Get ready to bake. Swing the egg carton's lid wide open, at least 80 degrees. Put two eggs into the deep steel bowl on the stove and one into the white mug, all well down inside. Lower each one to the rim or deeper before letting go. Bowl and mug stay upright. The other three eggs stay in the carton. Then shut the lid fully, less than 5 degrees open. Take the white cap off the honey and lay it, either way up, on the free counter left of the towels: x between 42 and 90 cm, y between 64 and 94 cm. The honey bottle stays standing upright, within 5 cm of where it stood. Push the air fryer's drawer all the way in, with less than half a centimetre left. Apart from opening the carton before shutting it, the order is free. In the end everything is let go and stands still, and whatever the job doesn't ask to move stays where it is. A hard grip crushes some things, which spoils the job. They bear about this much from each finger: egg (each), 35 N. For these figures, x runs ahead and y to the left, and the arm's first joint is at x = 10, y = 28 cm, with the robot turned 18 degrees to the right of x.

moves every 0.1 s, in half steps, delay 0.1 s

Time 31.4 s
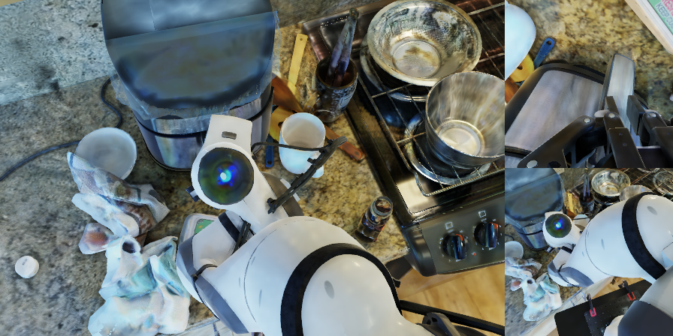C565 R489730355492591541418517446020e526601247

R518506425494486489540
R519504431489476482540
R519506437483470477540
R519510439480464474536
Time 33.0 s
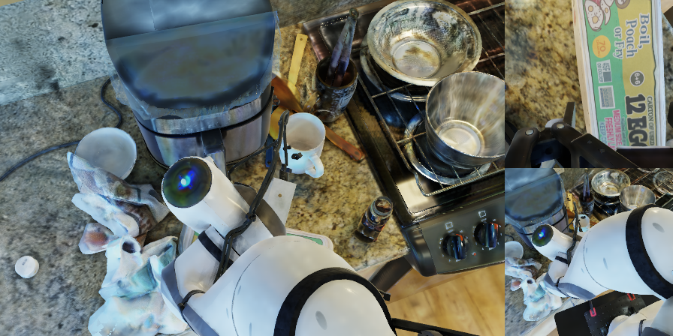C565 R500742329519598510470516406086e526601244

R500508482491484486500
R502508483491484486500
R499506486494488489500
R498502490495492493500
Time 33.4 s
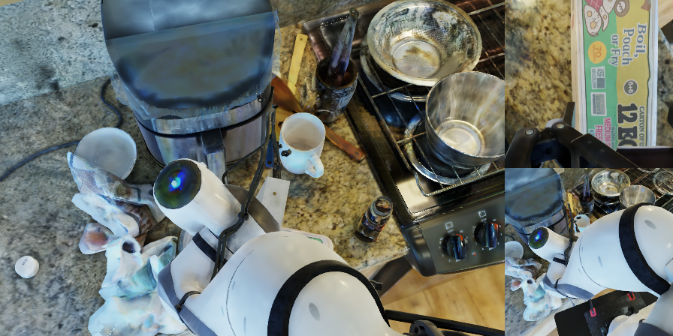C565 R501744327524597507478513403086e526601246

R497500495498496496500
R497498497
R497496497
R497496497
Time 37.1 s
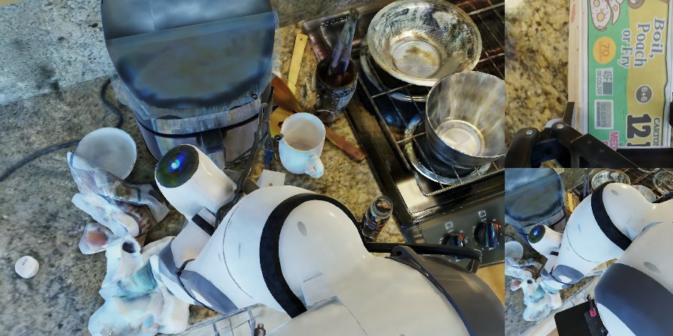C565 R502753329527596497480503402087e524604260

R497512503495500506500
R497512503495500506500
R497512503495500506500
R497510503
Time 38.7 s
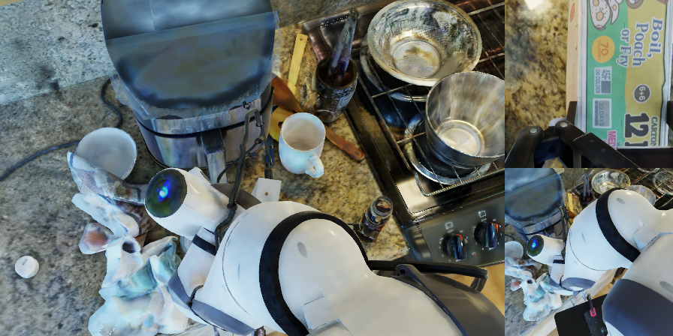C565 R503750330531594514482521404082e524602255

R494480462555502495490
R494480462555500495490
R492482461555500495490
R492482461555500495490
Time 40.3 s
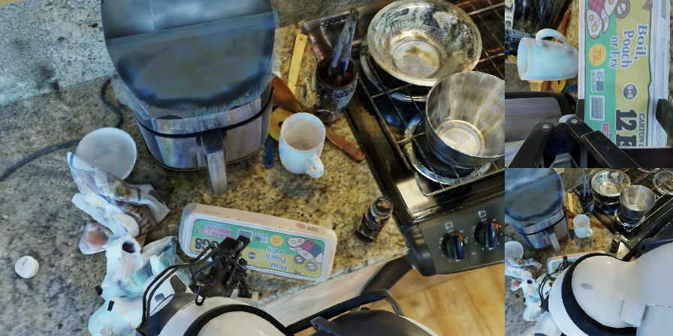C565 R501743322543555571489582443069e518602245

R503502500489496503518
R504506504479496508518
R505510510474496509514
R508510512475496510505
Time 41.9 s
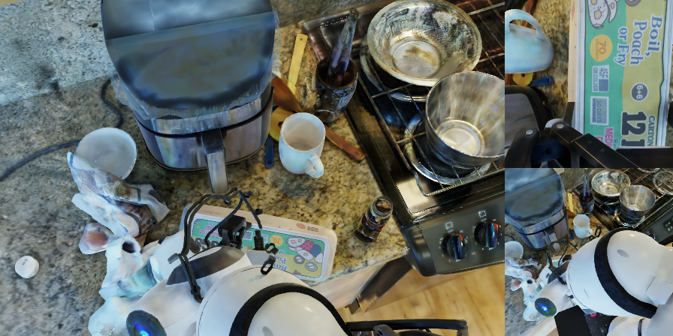C565 R501746326535575556486563424086e522601244

R501506493
R501506496
R501504496
hold
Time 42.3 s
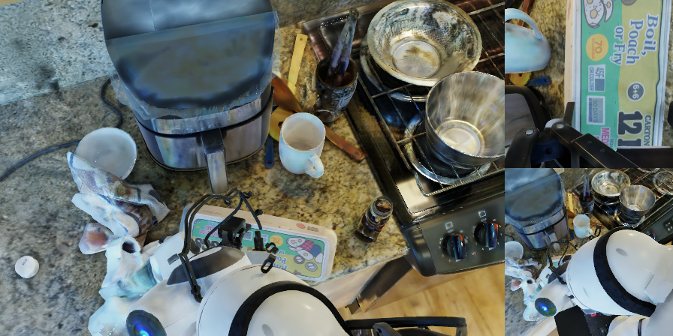C565 R501747326534576555486562423086e522601244

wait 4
R502496504501502501500
R500492508
R501490511
R501490514
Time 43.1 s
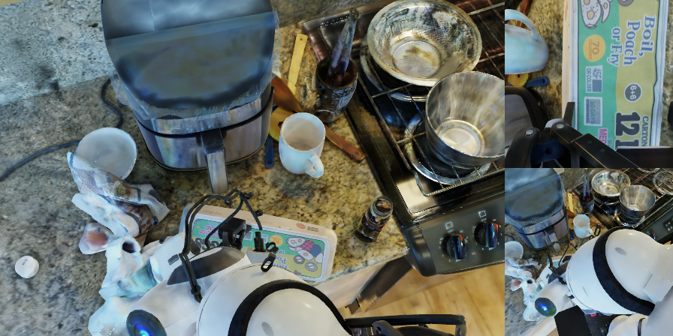C565 R501747325535576554485562423086e522601244

R501490517497500503500
R501492517493500502500
R502494518489500503500
R501494520486500504500
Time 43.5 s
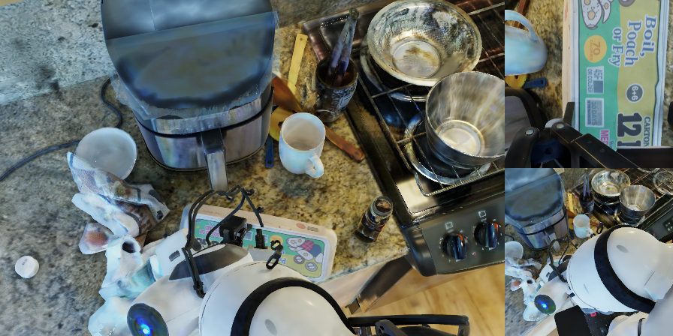C565 R502747326535578552484560421086e523601245

R501496520486500504500
R500498518486498504500
R499498516490498502500
R499500513493498502500
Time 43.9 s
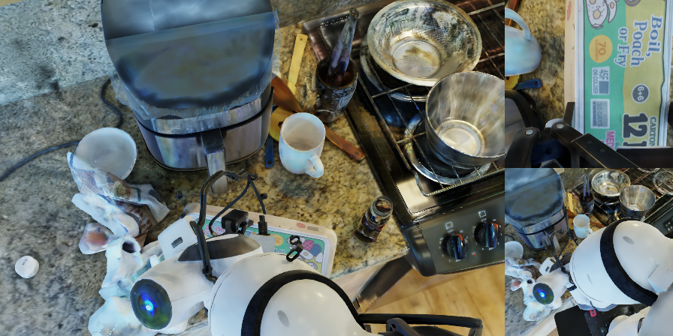C565 R502747327533582547483554417086e523601245

R499500510
R498500509
R498500509
R498500509
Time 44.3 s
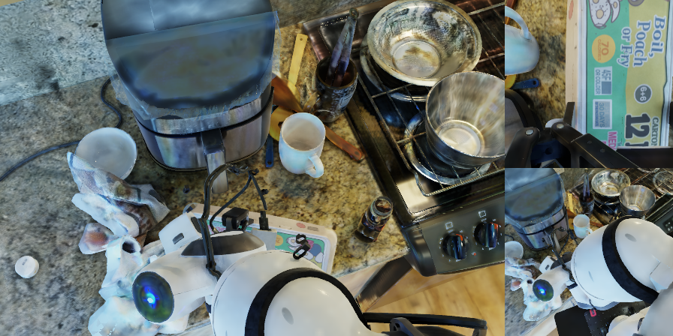C565 R502747328533583545484552416086e524601246

R499500507
R499500507
R500500506
hold
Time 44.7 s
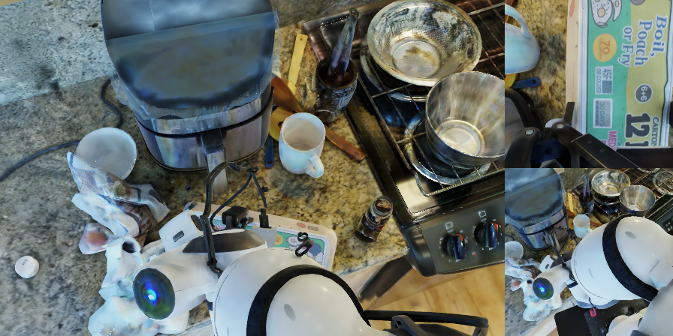C565 R502747328532583545484552416086e524601246

hold
hold
hold
hold
R501498499500500500483
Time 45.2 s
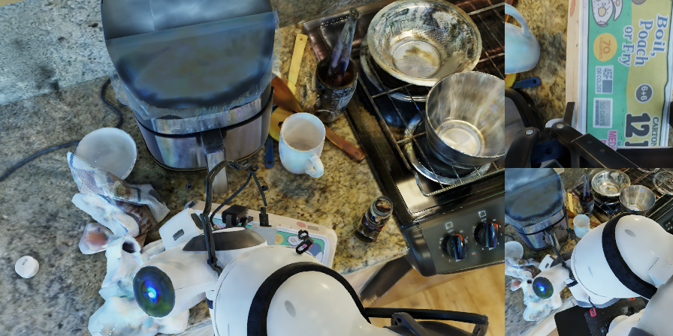C565 R502747329532583545483551416086e524601246

R501498499500500500483
R499494489515500498485
R497490479531500495485
R497486470545500492485
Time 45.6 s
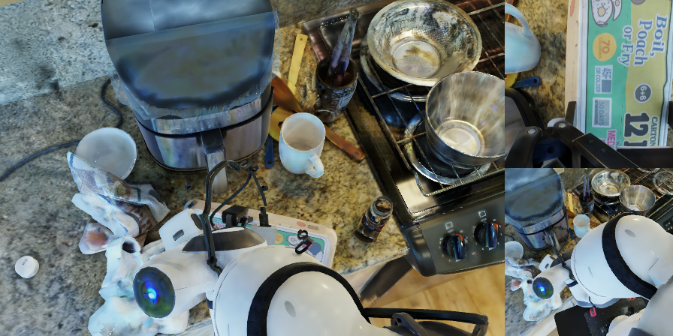C565 R502747329532582546484553417084e523601246

R496486459553500488490
R495486455557500490490
R495486455557500490490
R493488456559500491490
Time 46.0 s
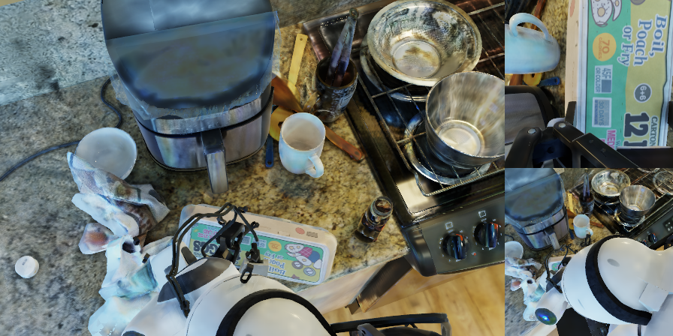C565 R501745325537568563487571431084e521601244

R492490458559498491490
R489494461558498492490
R488498462558496492490
R485500468558496492490
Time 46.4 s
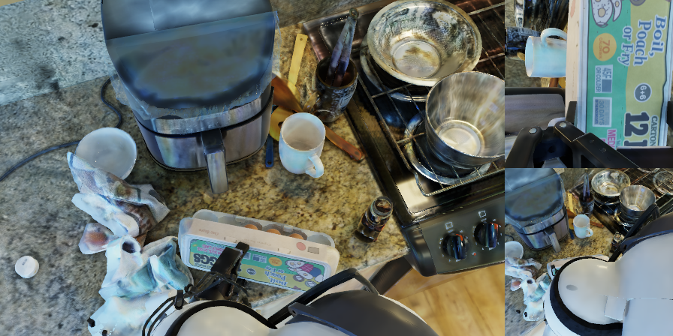C565 R501744319541546579492588453083e514604251

R480502471558496492490
R476508476553496494490
R475512477549496496490
R479510481544498496490
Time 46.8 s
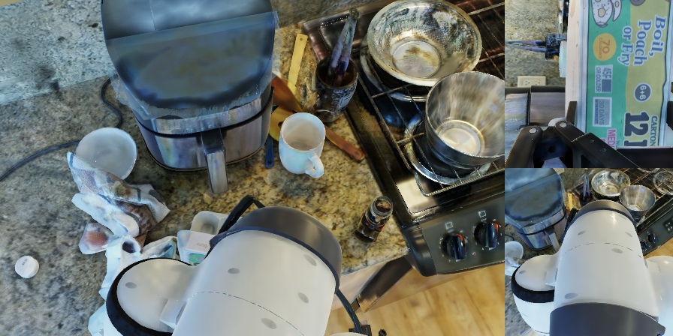C565 R501744315542522588497597476083e501613270

R481506483544498496490
R482506481542498495490
R482506481541498496490
R484504485531496498490
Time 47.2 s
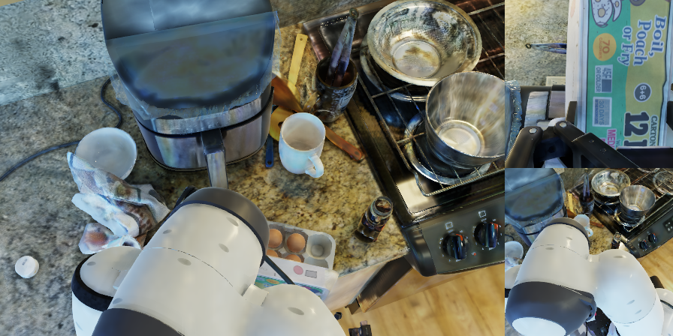C565 R500745313543504590501600495083e488628280

R485502490521496500490
R484502494511496502490
R486500495506496503490
R487500496506496503490
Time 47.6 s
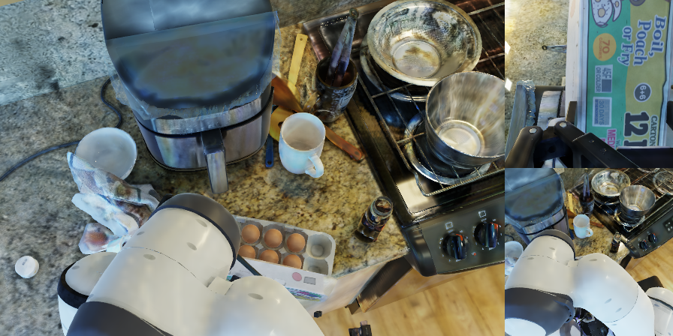C565 R500745311543496590503600504083e481636282

R487500496506496503490
R487500496506496503490
R487500496503496503490
R489500498
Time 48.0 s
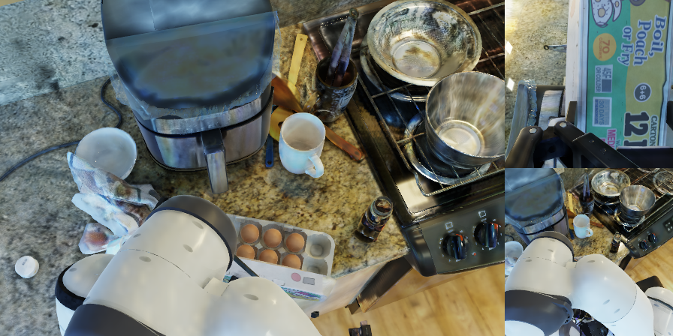C565 R500745311543494590503600505083e480637282

R493500499
R496498499
hold
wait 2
R497500495502498504514
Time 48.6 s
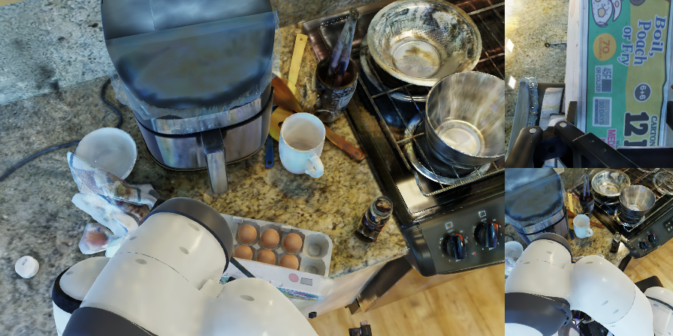C565 R499745311542494591503600505083e479638282

R495500488
R493502478
R495502469
R502500467
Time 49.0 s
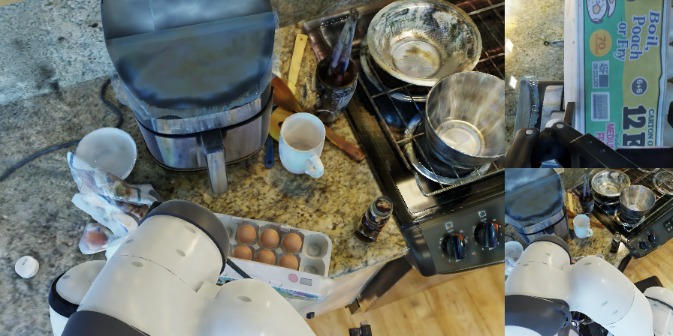C565 R497746310540495591499600506086e478638281

R505498470500504494500
R507468480490516499500
R506438490482526505500
R507412498472534513500
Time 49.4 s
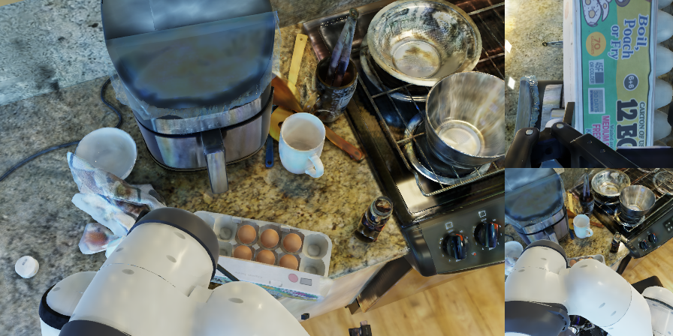C565 R496746305542497591498600504086e478636279

R508388512470540516500
R514374520468538517500
R520368523470536516500
R527378527470530516500
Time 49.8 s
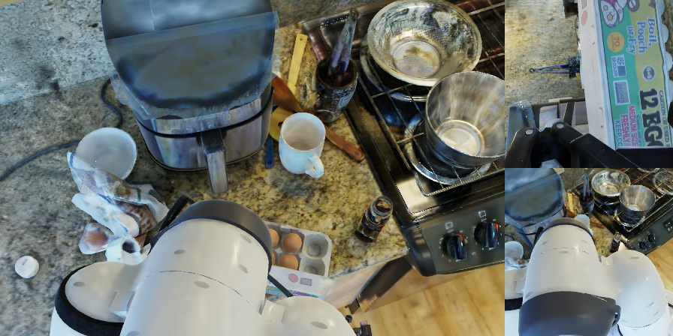C565 R492736303558516580485598491086e494618270

R533388532470526516500
R541410542469518520500
R548426548467512525500
R556442555466506529500
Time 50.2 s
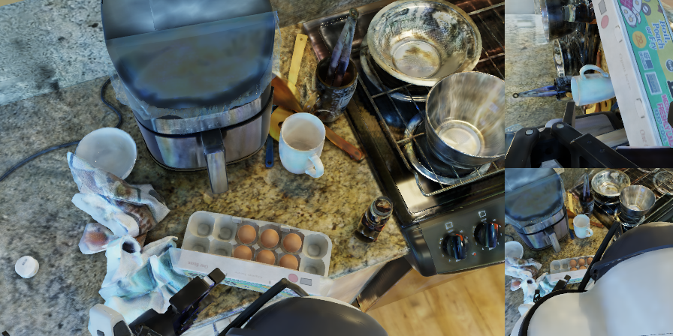C565 R491725306566538566470593477086e513603243

R560454559466504532500
R560466559466504532500
R557476553464504532500
R551492545462502533500
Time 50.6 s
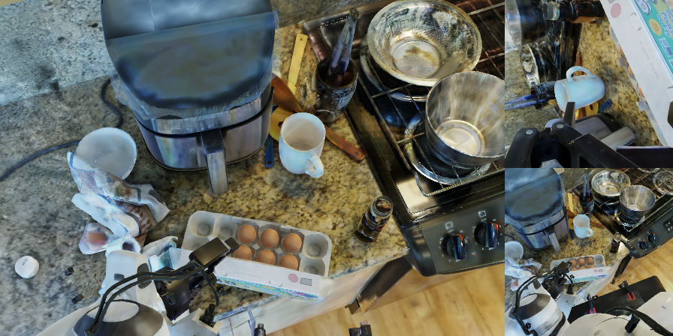C565 R495719315559559555452580464086e526602222

R546504541462502533500
R542518534462504533500
R539528532462504536500
R534540531462504536500
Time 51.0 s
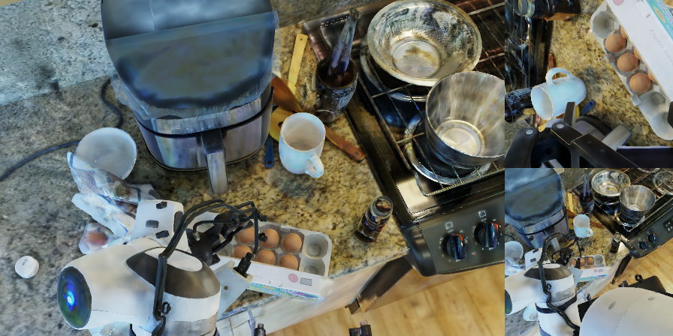C565 R498719322546578542437562453086e532603219

R532546531464504537500
R527554530464504537500
R524558530463504539500
R521544521472502526500
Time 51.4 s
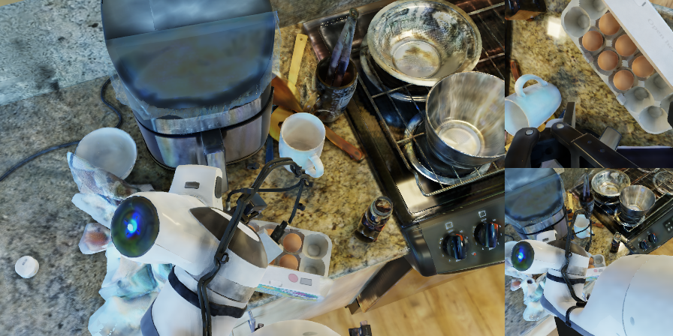C565 R499724326528592527424539448086e534602224

R517540523474500523500
R514538520476500521500
R512538519477500523500
R514530515481498515500
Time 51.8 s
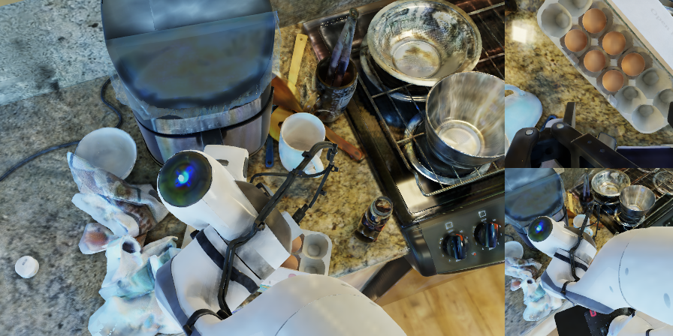C565 R500729329516598515418521447086e534601231

R511528512482496514500
R506526508485496514500
R506524508485496514500
R509524508485496514500
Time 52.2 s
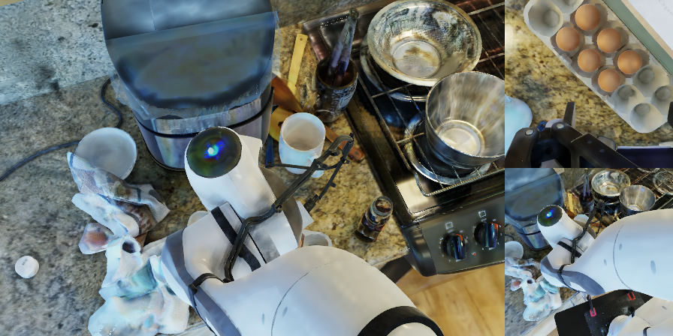C565 R501732332508599508416511447086e534600237

R510526509484498515500
R510524509487498515500
R510520506489496509500
R510514504493494505500
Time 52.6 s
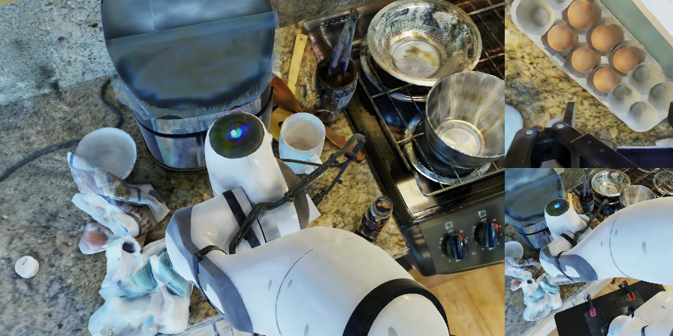C565 R501734333501600502415502448086e534600241

R508510500496494502500
R507508495496494502500
R510508495496494502500
R510508495
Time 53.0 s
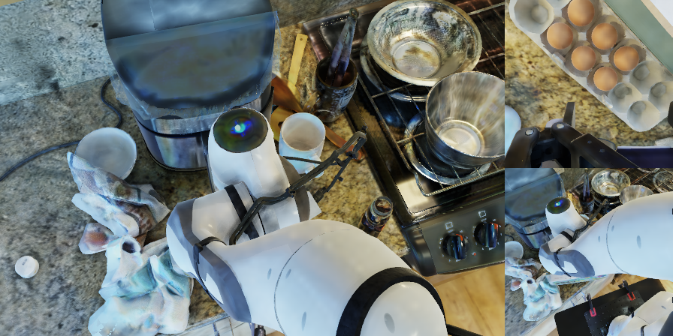C565 R500734334500600501415500447086e533600243

R510508495
R507506495
R504502496
hold
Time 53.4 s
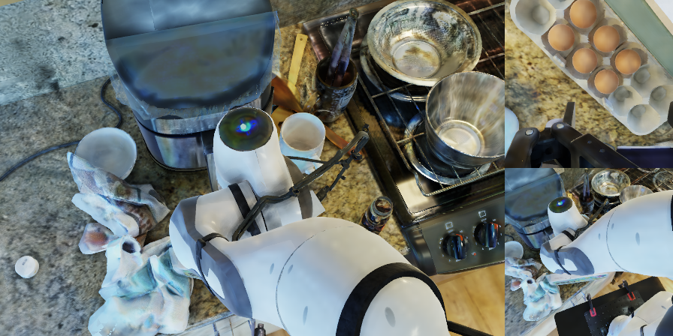C565 R501735333499600500416499446086e533600244

hold
hold
R500524503494500500460
R500552508487500502460
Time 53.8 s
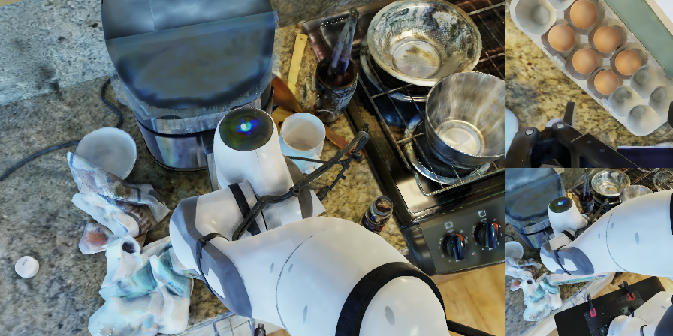C565 R501736333499600500416499445085e533601245

R499572513485498502463
R498582520483498501472
R497566524489498501481
R494558524494498500491
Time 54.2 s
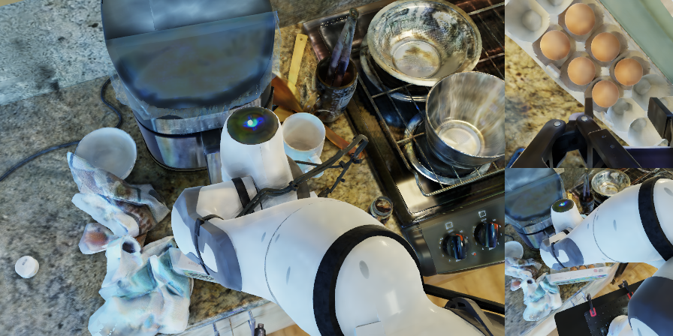C565 R502744333497600492417493445051e530602252

R494550522
R494544516
R495540512
R496534510
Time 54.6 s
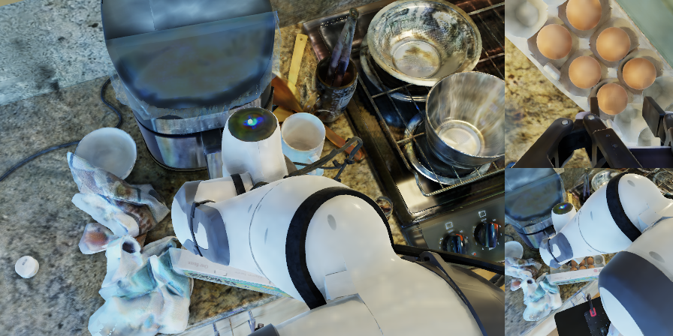C565 R502751334497599489417492445046e526604261

R495524509
R495520509
R495518509
R495520509
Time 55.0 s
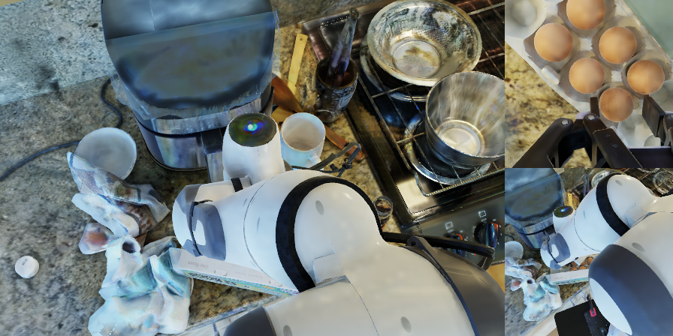C565 R502755334497599489417492445046e524605264

R495522509
R493522507
R493516507
R493510507
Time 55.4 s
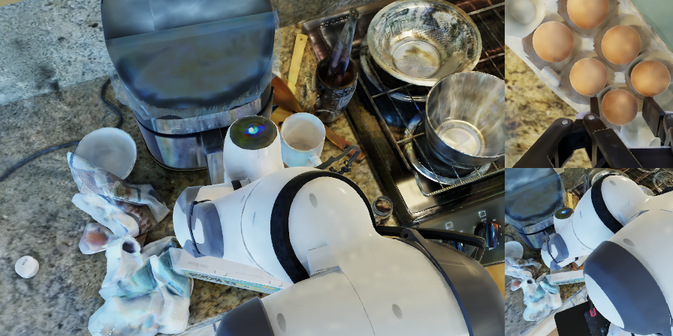C565 R502757334497599489417492445046e523605266

R495506506
R493506505
R493506505
R495504503
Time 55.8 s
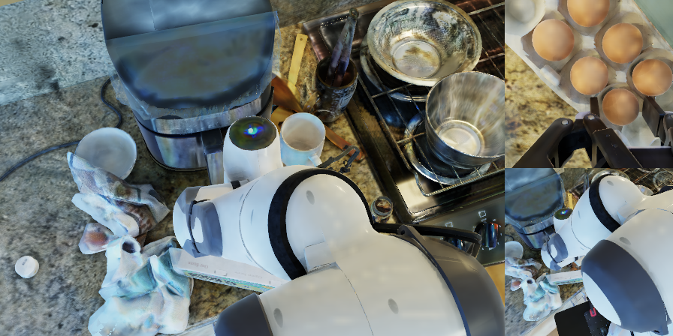C565 R502758335497599489417492445046e523606267

R495502503
hold
hold
hold
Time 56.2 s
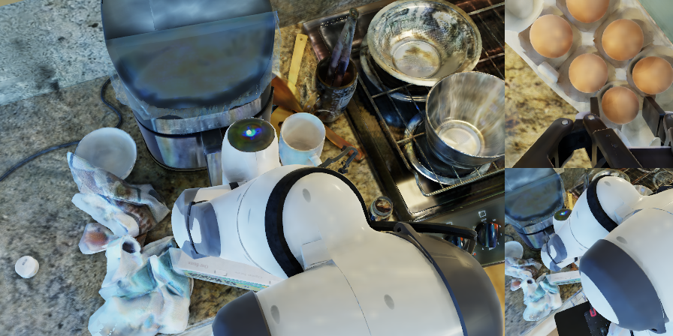C565 R501758335497599490417492444046e523606267

hold
hold
R500500500500502500490
R501500499500502500490
R501500499500502500493
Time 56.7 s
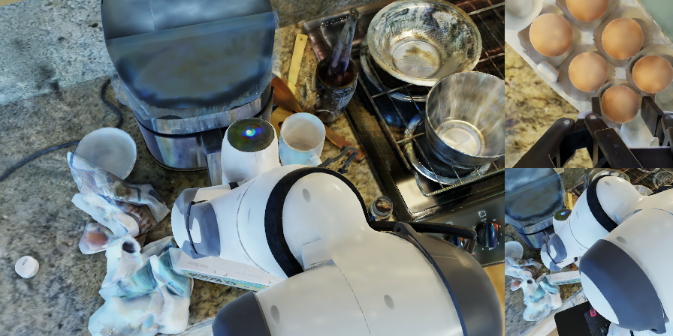C565 R501758335497599490417492444040e523606267

hold
hold
hold
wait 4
R501486499
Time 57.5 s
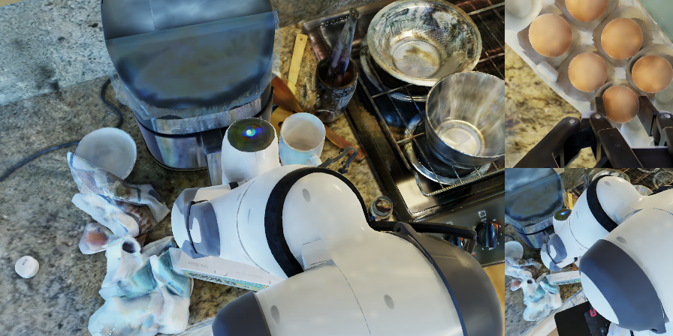C565 R501758335497599490417492445036e523606267

R501474499
R501442499
R501414499
R504374496
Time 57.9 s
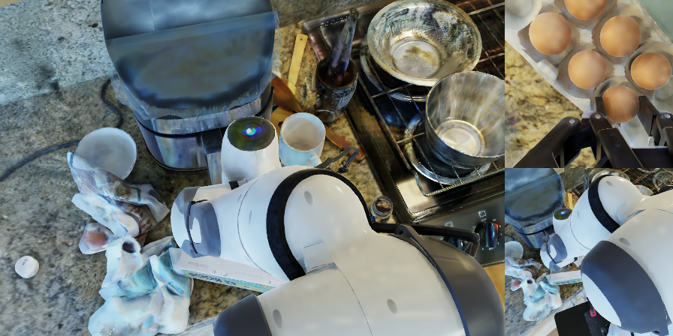C565 R501756336497600491416492446036e524605265

R507346495
R511330494
R516324491
R519372488
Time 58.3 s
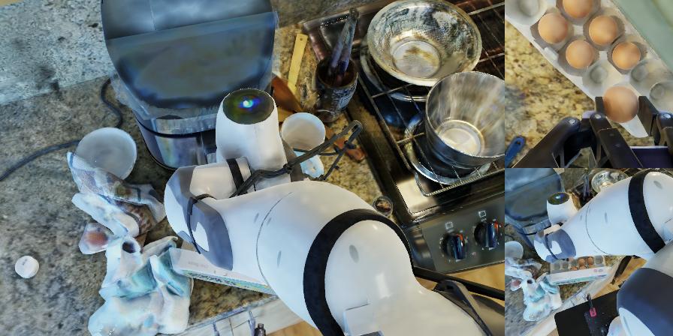C565 R499737337495599491417491446036e529602253

R521420489
R521466489498498493500
R519490490497498492500
R519498490495498493500
